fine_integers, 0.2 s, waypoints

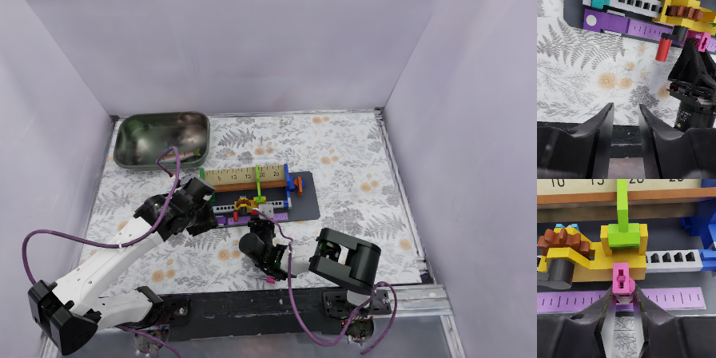R 281 -22 58, 97 4 -24, 3 -100 -3, 19. L 213 120 174, 41 -13 -90, 26 -93 26, 25. Camera -81 -27 966, 48 -3 -88, -4 -100 1
28063,-2172,5795,-24389,-99,-19115,1865,21266,12033,17357,28440,4670,5790,2533

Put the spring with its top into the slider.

28411,-1994,5630,-24623,-645,-18904,0,21347,12130,17367,28514,4525,5740,2570
